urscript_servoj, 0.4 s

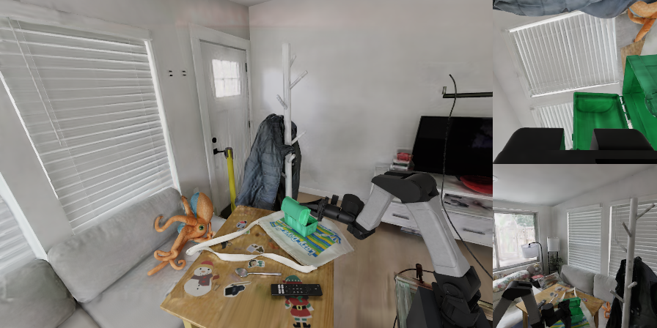R joints -31 123 46 84 -28 107, 471 -143 143, 99 -4 11, 11 23 -97, 3. Camera 282 579 621, 49 -79 -36, -86 -51 -6
servoj([-0.5367, 2.1458, 0.8042, 1.4646, -0.4927, 1.8635])
rq_move(246)

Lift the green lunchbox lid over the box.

servoj([-0.5429, 2.1743, 0.8058, 1.5045, -0.4975, 2.0103])
rq_move(255)
